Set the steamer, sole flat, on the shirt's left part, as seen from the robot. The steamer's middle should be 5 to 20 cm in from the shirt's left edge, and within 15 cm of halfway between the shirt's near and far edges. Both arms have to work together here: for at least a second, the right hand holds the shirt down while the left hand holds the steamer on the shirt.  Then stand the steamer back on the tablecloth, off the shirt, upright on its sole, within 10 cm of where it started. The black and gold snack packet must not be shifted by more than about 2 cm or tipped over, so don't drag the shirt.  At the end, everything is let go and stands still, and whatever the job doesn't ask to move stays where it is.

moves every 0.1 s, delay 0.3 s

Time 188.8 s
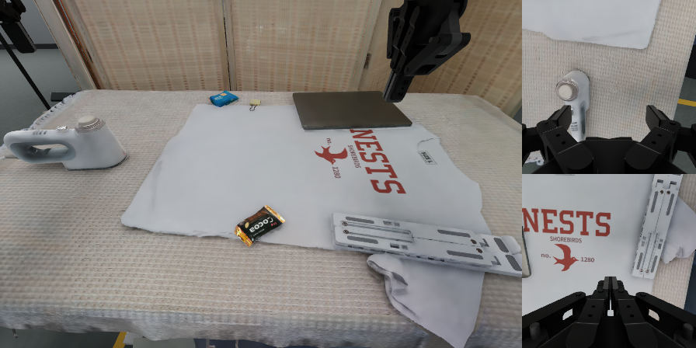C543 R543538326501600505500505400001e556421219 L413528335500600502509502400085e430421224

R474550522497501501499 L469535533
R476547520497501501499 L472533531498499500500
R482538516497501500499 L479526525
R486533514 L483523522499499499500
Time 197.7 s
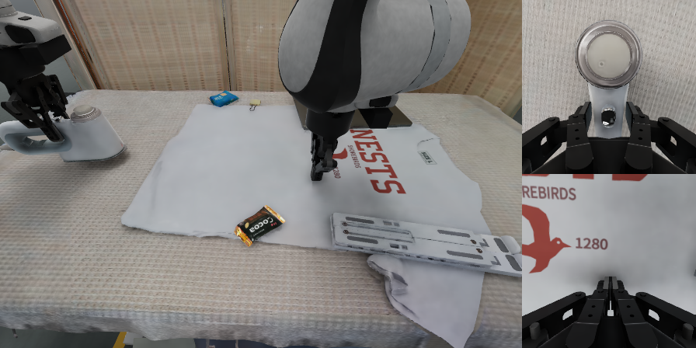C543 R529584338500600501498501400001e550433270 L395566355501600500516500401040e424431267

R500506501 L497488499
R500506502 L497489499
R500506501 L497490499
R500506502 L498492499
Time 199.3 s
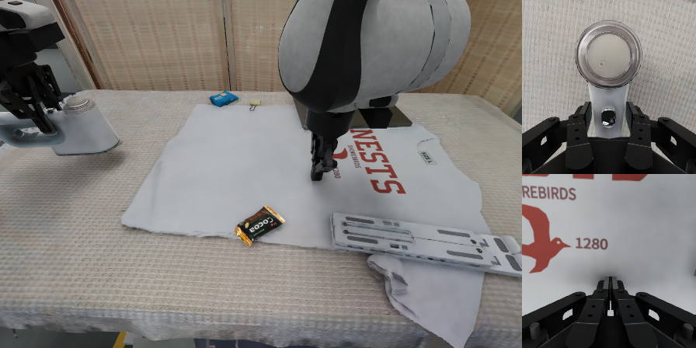C543 R529584338500600501498501400001e550433270 L395561354500600500516500401040e425429264

R500506501 L500501502
R500506501 L500500502
R500506501 L499500502
R500506501 L499500502
R500506501 L499500502
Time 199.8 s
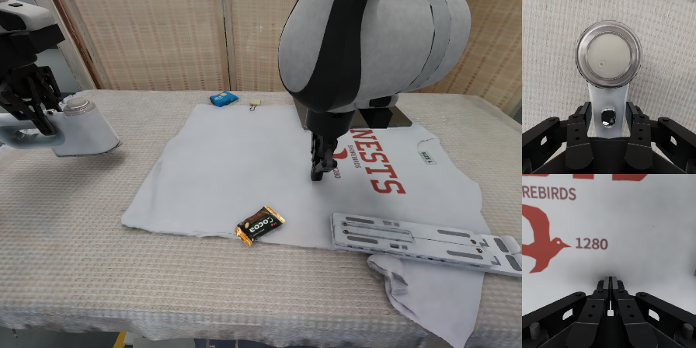C543 R529584338500600501498501400001e550433270 L395562354500600499516499401040e425429265

R500506501 L510499502
R500506501 L521499502
R500506501 L535499502
R500506501 L546499500
R500506501 L550498499
R500506501 L552496497
R500506501 L552494495
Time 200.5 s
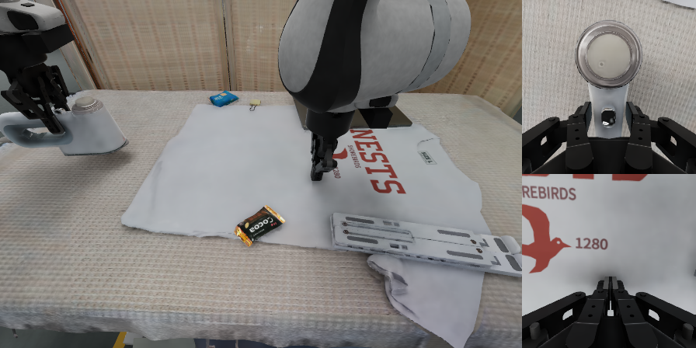C543 R529584338500600501498501400001e550433270 L401562356499600499517499401040e427429265

R500506501 L552492494
R500506501 L552491493
R500506501 L552491493
R500506501 L551491493
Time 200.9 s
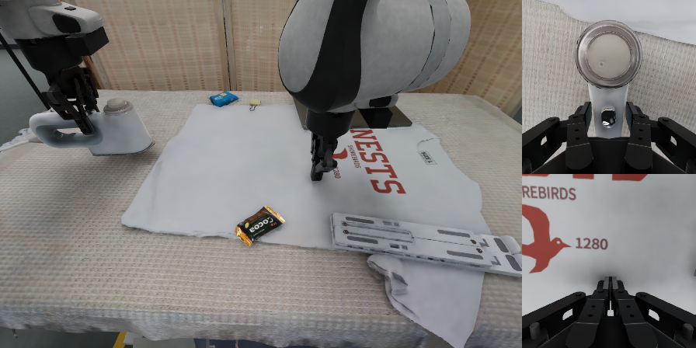C543 R529584338500600501498501400001e550433270 L416563357499600499516499401040e430429265

R500506501 L551492493
R500506501 L551492493
R500506501 L549492493
R500506501 L549492493
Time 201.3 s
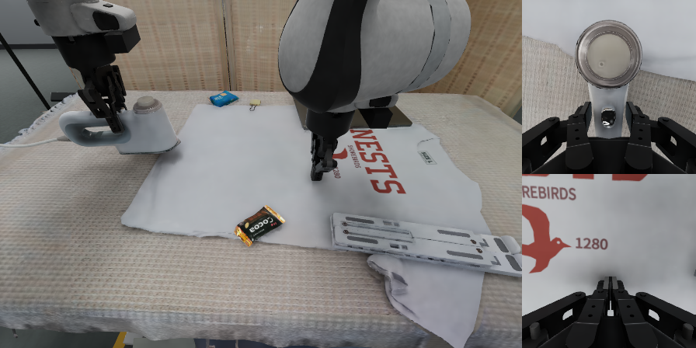C543 R529584338500600501498501400001e550433270 L431562357499600499516499401040e434429264

R500506501 L549492493
R500506501 L548492494
R500506501 L549493495
R500506501 L549494497
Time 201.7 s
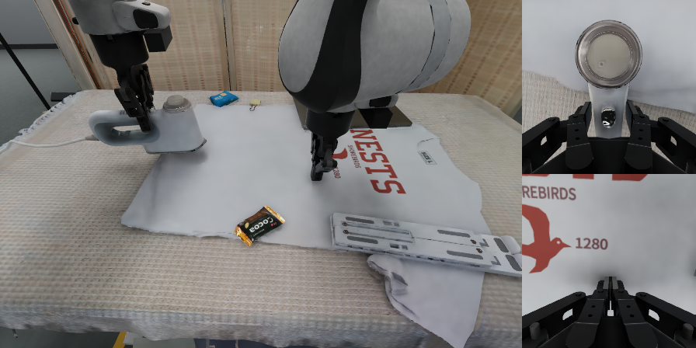C543 R529584338500600501498501400001e550433270 L446562356499600499516500401040e437428263

R500506501 L548495499
R500506501 L546501500
R500506501 L541507500
R500506501 L534511501
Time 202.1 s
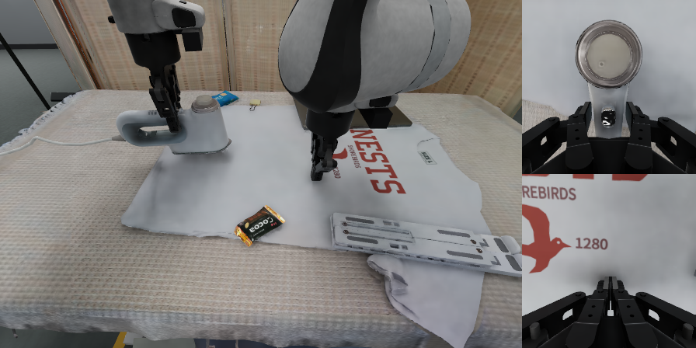C543 R529584338500600501498501400001e550433270 L460561355500600500516500401040e440429263

R500506501 L524517502
R500506501 L515519504
R500506501 L509518504
R500506501 L505516504
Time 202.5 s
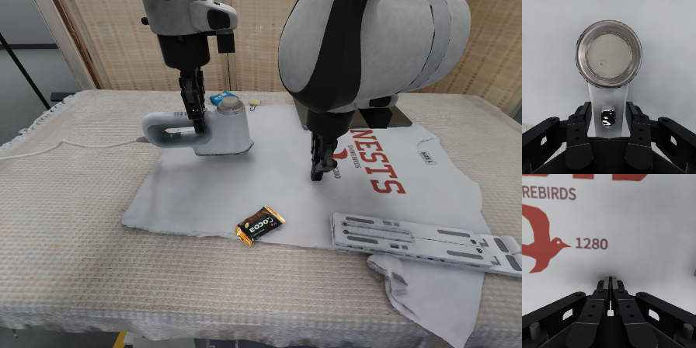C543 R529584338500600501498501400001e550433270 L471563354499600500516500401040e443430265

R500506501 L504513503
R500506501 L504508503
R500506501 L504506503
R500506501 L504505503
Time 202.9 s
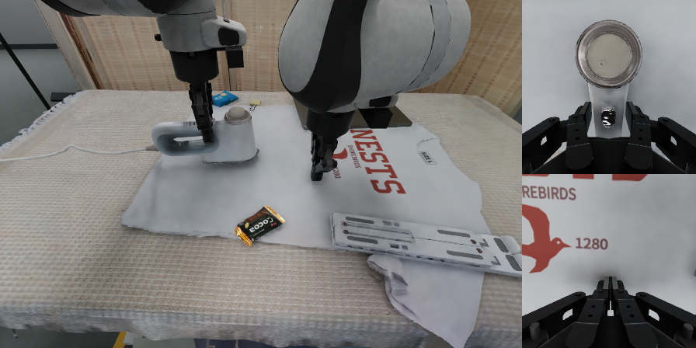C543 R529584338500600501498501400001e550433270 L472569354499600500516500401040e445432268

R500506501 L504505503
R500506501 L504506502
R500506501 L504506502
R500506501 L504506502
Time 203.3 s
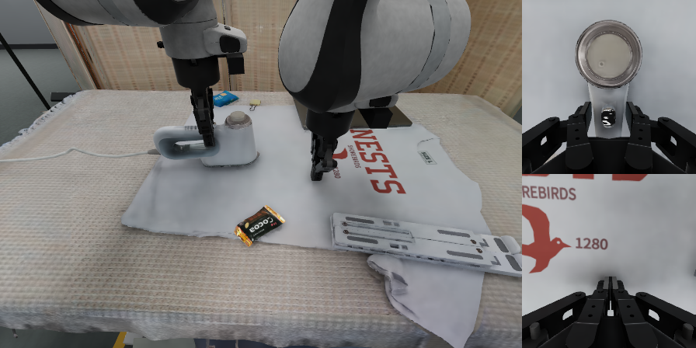C543 R529584338500600501498501400001e550433270 L472570354499600500516500401040e445433269

R500506501 L504504502
R500506501 L504504502
R500506501 L504504502
R500506501 L504504502
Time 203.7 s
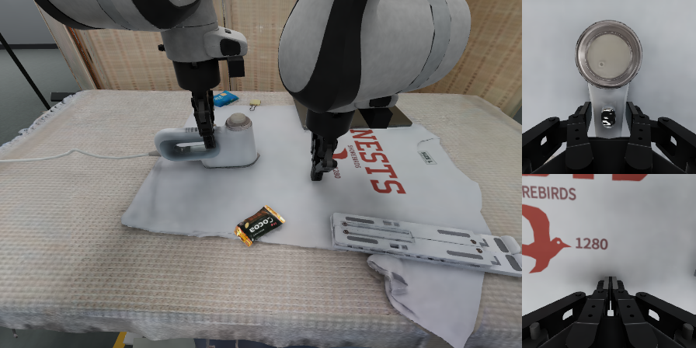C543 R529584338500600501498501400001e550433270 L472571354499600500516500401040e445433270

R500506501 L504504502
R500506501 L503504502
R500506501 L503504501
R500506501 L502504500
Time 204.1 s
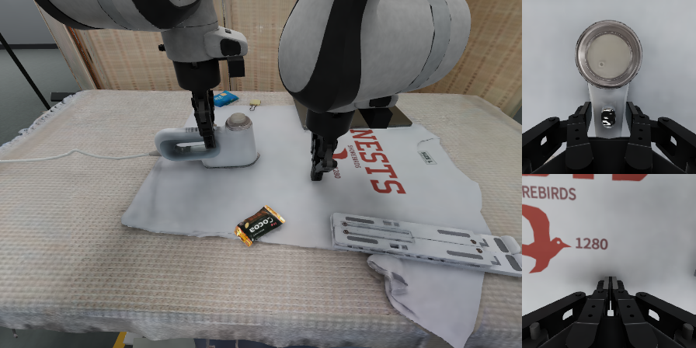C543 R529584338500600501498501400001e550433270 L473571355499600500516500401040e445433270

R500506501 L501504500
R500506501 L501504499
R500506501 L501504499
R500506501 L501504499
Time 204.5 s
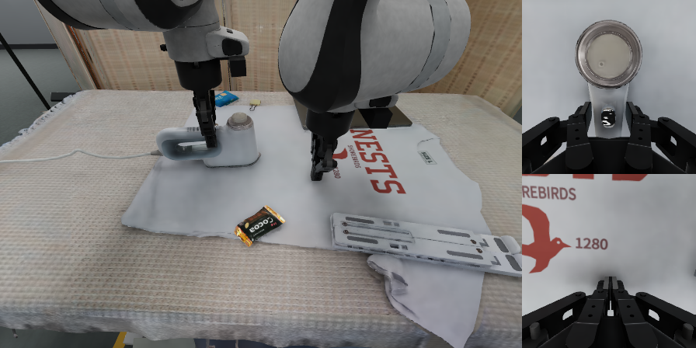C543 R529584338500600501498501400001e550433270 L473571355500600500516500401040e445433270

R500506501 L501504499
R500506501 L501504499
R500506501 L501504499
R500506501 L501504499
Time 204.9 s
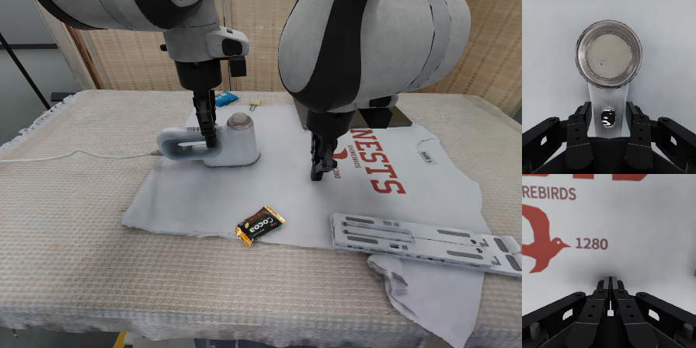C543 R529584338500600501498501400001e550433270 L473571355500600500516500401040e445433270

R500506501 L501504499
R500506501 L501504499
R500506501 L501504499
R500506501 L501504499
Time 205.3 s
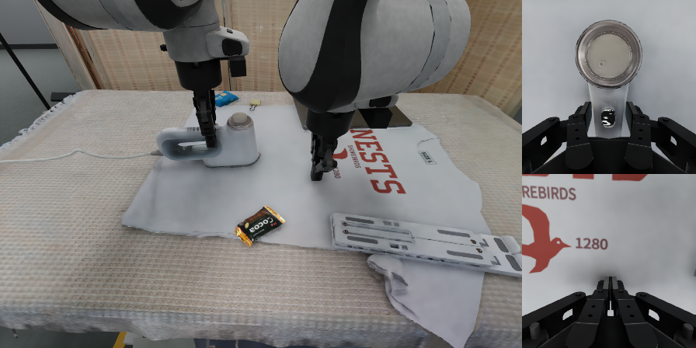C543 R529584338500600501498501400001e550433270 L473571355500600500516500401040e445433270

R500506501 L501504499
R500506501 L501504499
R500506501 L501504499
R500506501 L501504499
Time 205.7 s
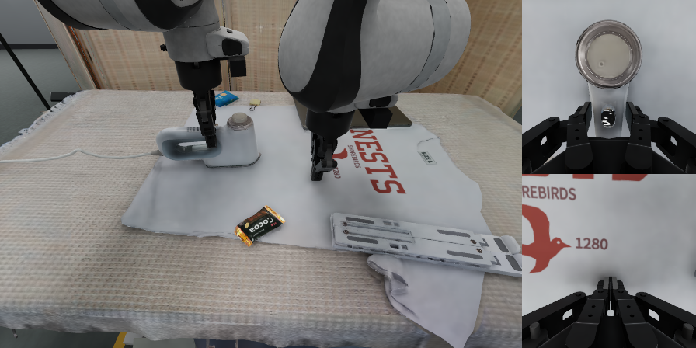C543 R529584338500600501498501400001e550433270 L473571355500600500516500401040e445433270

R500506501 L501504499
R500506501 L501504499
R500506501 L501504499
R500506501 L501504499
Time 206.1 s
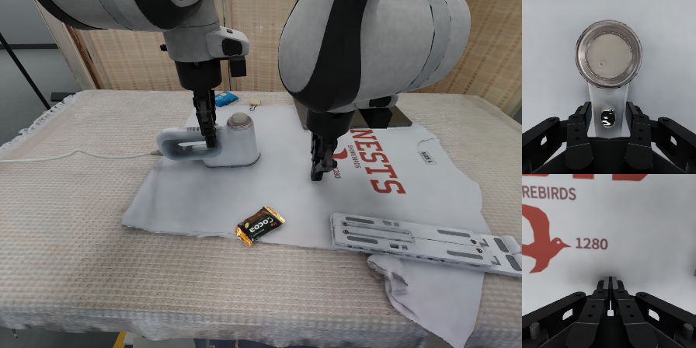C543 R529584338500600501498501400001e550433270 L473571355500600500516500401040e445433270

R500506501 L501504499
R500506501 L501504499
R500506501 L501504499
R500506501 L501504499
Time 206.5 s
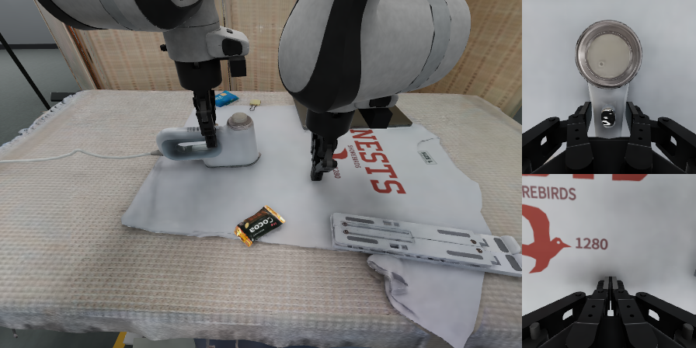C543 R529584338500600501498501400001e550433270 L473571355500600500516500401040e445433270

R500506501 L501504499
R500506501 L501504499
R500506501 L501504499
R500506501 L501504499
R500506501 L501504499
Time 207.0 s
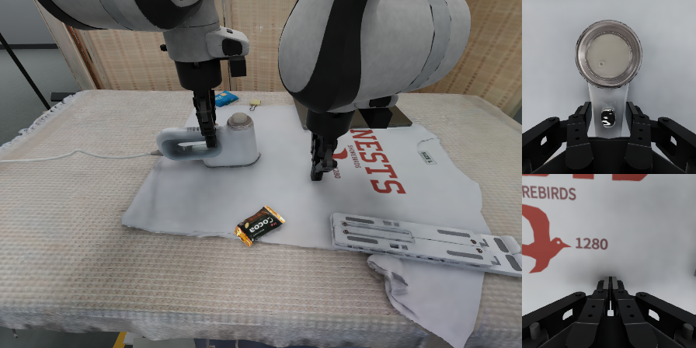C543 R529584338500600501498501400001e550433270 L473571355500600500516500401040e445433270

R500506501 L501504499
R500506501 L501504499
R500506501 L501504499
R500506501 L501504499
R500506501 L501499499
R500506501 L501495499
R500506501 L497481499
R500506501 L494467499
R500505501 L478463499
R500504501 L463460496
R500503501 L451461493
R500499501 L444469490
R500496501 L440476487499503500490
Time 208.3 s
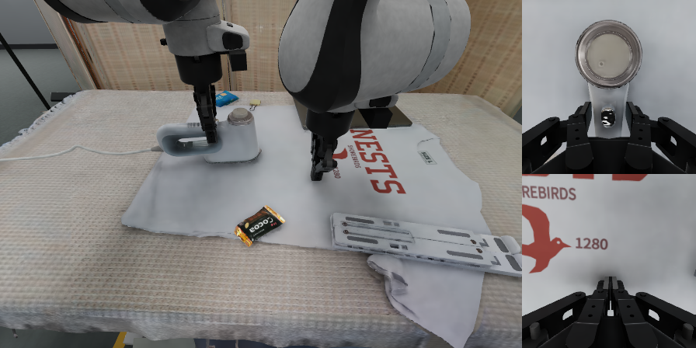C543 R529584338500600501498501400001e550433270 L472568357500600501518501402040e444432269

R500492501 L441482484499503500490
R500492501 L457485484498503499490
R500484501 L460485484499503499490
R500476500 L459484486499503498490
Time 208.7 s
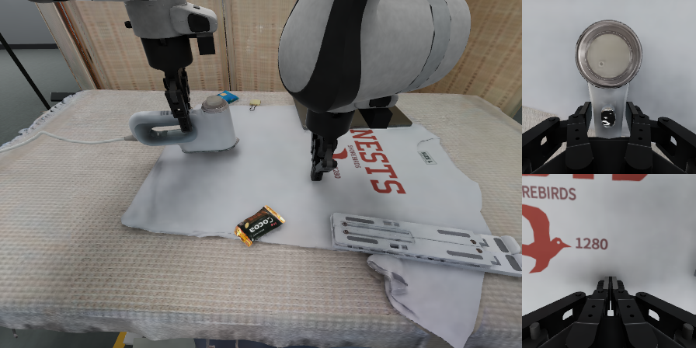C543 R529584338500600501498501400001e550433270 L456564358499600501519501402039e440430266

R500468499 L454484486500503498490
R501470495 L462483487500503498490
R503463490 L460483486500503498490
R505459486 L459483486500503498490
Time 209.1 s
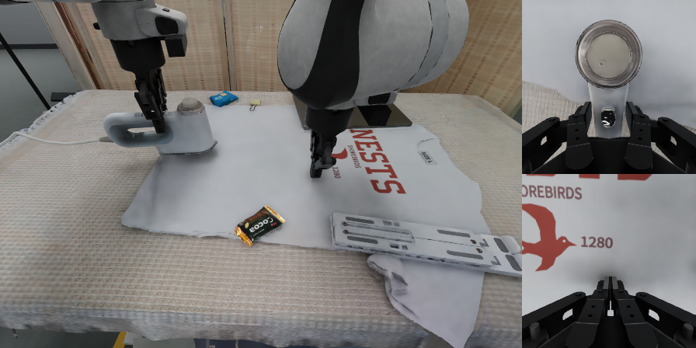C543 R528583340500600502498502400001e551432269 L445564358498600500518500402039e437430266

R506454483 L455484486500503497490
R505461482 L465484487500502497490
R509461478 L463484487500502497490
R512463473 L462484487500502497490
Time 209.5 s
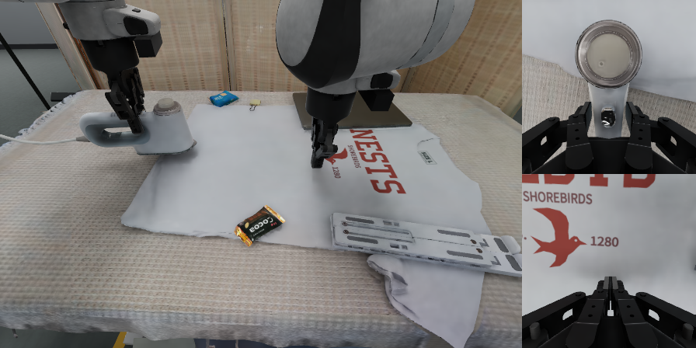C543 R529576341501600502498502400001e551430265 L433564358497600500518500402039e434429265

R515462469497499502499 L458485487500502497490
R513467470498499502499 L467485488500502496490
R513467469 L465486489501502496490
R514468467 L463487490501502496490
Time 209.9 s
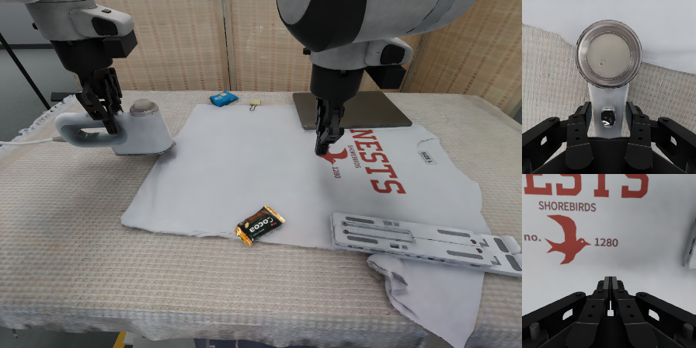C543 R531568341501600502498502400001e552427258 L421564357497600499518500402039e431429265

R516468465 L458488491501502496490
R514473468 L468488493501502497490
R513475469 L467493494501502497490
R511479471 L470497496501502497490
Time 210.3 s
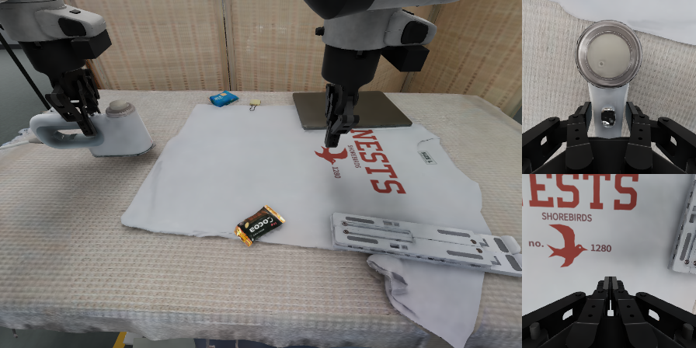C543 R534562338501600502498502400001e553424251 L409564356497600499518500402039e428429265

R510481472 L470500497500503497490
R508484474 L477499498500503497490
R507487476 L483503499501502497490
R505489478498499502499 L489504499501502496490
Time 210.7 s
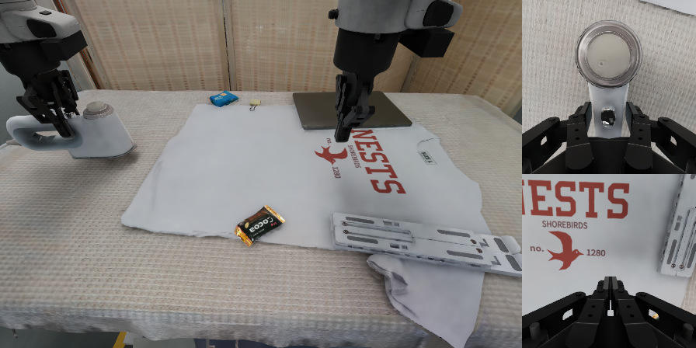C543 R536558335502600502498502400001e554423245 L400565355497600499518500402039e426430266

R505490479498499502499 L492505499501502497490
R505491479498499502499 L494501498501502497490
R504490483 L495499498501502497490
R502489489 L496498498501502497490
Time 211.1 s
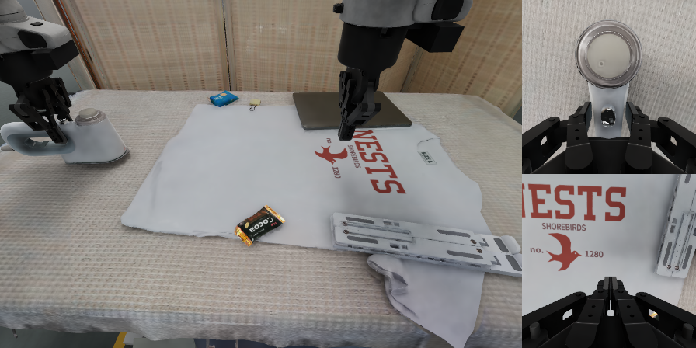C543 R537557333502600501498501400001e554422242 L396569355497600499518499402039e425432269

R499489496 L496495498501502497490
R498491500 L497496498501502497490
R498495503 L497499498501502497490
R499499503 L497500498501502497490
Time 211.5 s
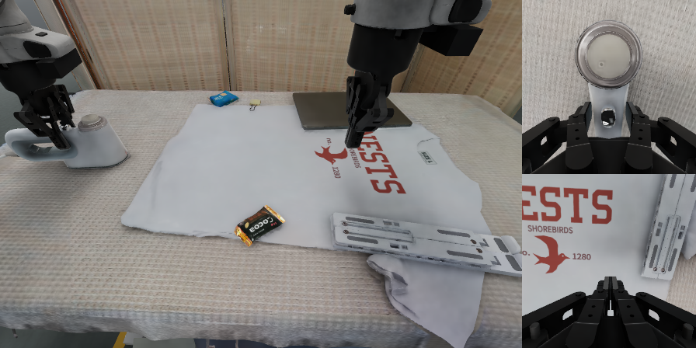C543 R538556329500600499499499400001e554421238 L395571355497600499518499402039e424433271

R500502503 L497501497501502497490
R500503503 L498502497501502497490
R499503503 L498503497501502497490
R499503502 L498503497501502497490
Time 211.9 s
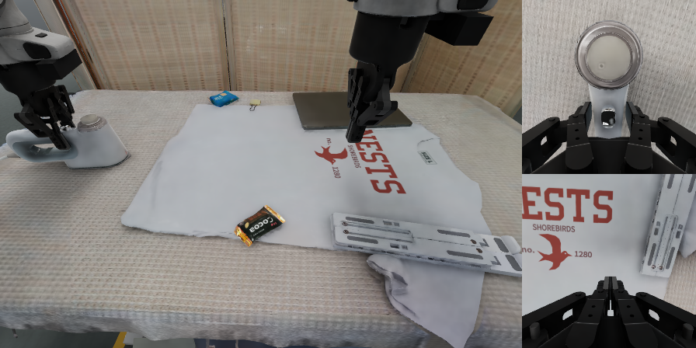C543 R538554329500600501499501400001e554421235 L395572355497600499518500402039e424433271

R499503502 L498503497501502497490
R499503502 L498503497501502497490
R499503502 L498503497501502497490
R499503503 L498503497500502498490
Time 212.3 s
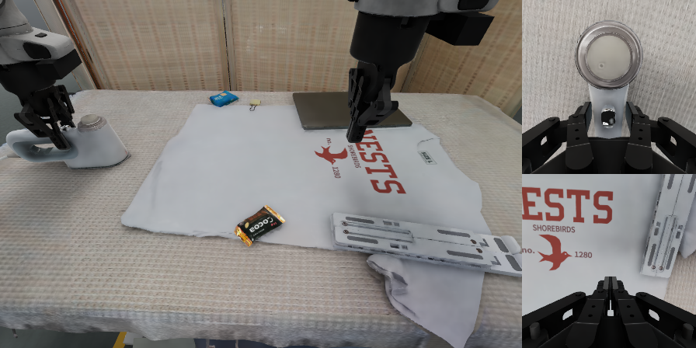C543 R538554329500600501499501400001e554421235 L395572355498600499518500402039e424433271

R499502503 L498503497
R499501503 L498503497
R499500504 L498503497
R499499504 L498503497
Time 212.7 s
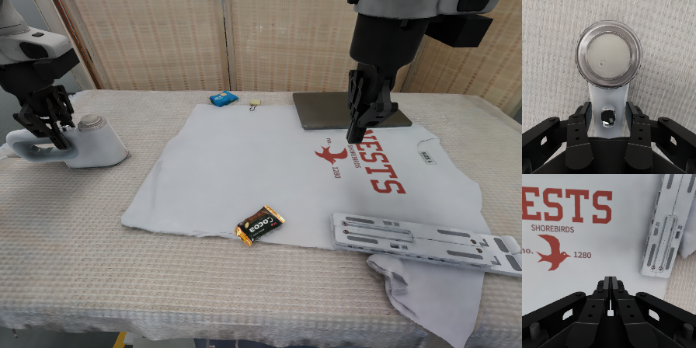C543 R538554328500600500499500400001e554421236 L395572355499600500518500402039e424433271

R499499503 L498503497
L498503497
L498503497
L498503497
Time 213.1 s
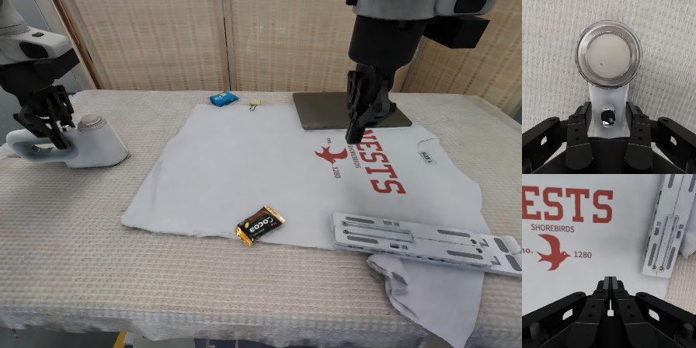C543 R538554329500600500499500400001e554421237 L395572355499600500518500402039e424433271

L498503497
L498502498500502499540
L499502498500502499540
L499502498500502499540
L499501498500502499539
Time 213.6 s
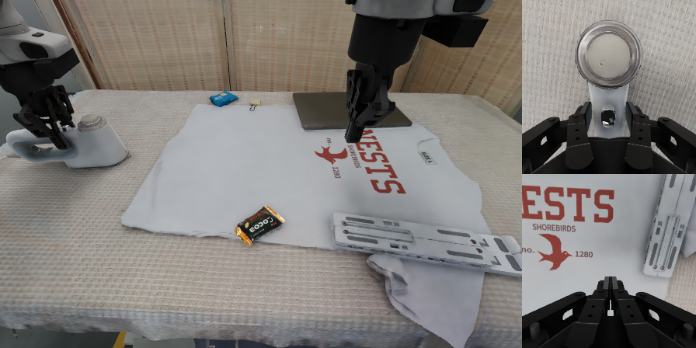C543 R537554329500600500499500400001e554421237 L395572355499600500518500402039e424433272

L500490498499502499527
L500478498499502499516
L500459498
L501443495
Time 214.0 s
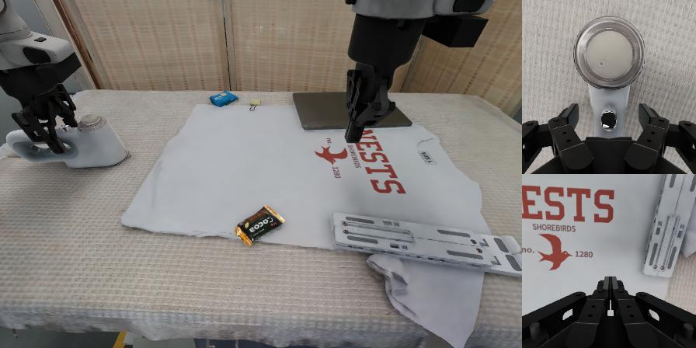C543 R537554329500600500499500400001e554421237 L395574356499600500518501402081e424434272

L501430492
L500424489
L500432487
L499443486
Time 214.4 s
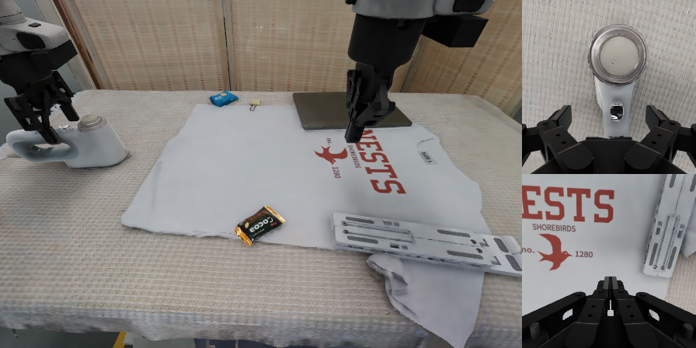C543 R537554329500600500499500400001e554421237 L395564358501600501518501402084e424431268

L500463486498501502500
L499479486497501502500
L499490486497501502500
L499494486496501502500
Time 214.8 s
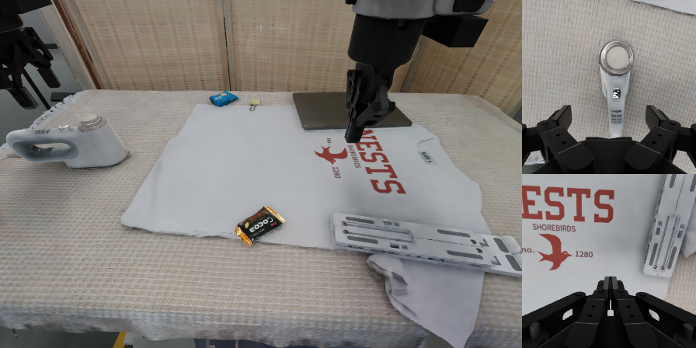C543 R537554329500600500499500400001e554421237 L395547358502600503517502401084e425427259

L499494487497501502500
L499494487497500502500
L500494489
L501494491
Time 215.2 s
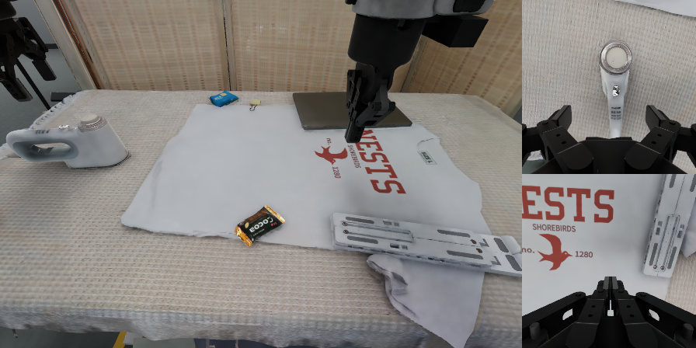C543 R537554329500600500499500400001e554421237 L395546358501600502516502401084e426426257

L503495494
L503496496
L502499498
hold
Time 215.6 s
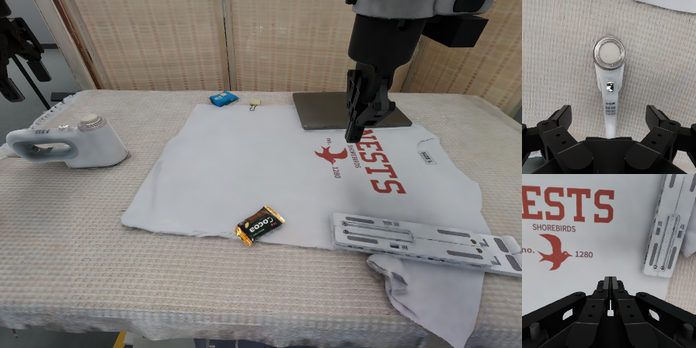C543 R538554329500600500499500400001e554421237 L394545355500600500516500401084e426426256

hold
L499502502
L499501502
L499501502
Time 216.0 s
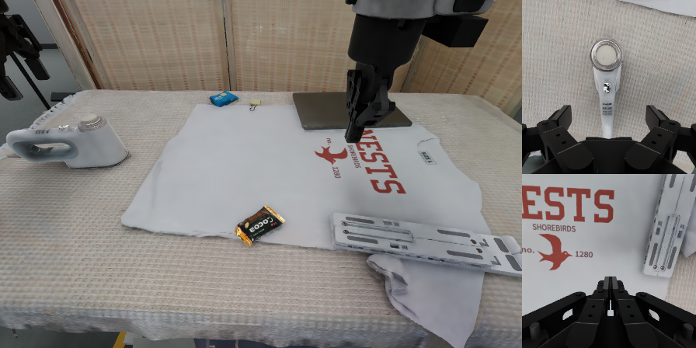C543 R537554329500600500499500400001e554421237 L395544354500600500516500401084e426425254

L499501502
L499501502
L499501502
L499501502
L499501502
L499501502
L499501502
L499501502
L499501502
L499501502
L499501502
L499501502
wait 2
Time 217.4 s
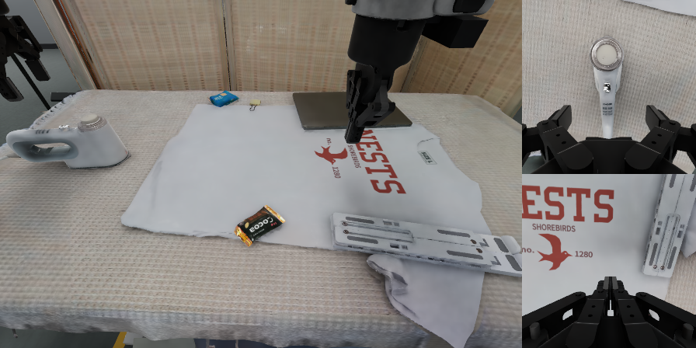C543 R537554329500600500499500400001e554421237 L395545355500600500517500401084e426425255

done
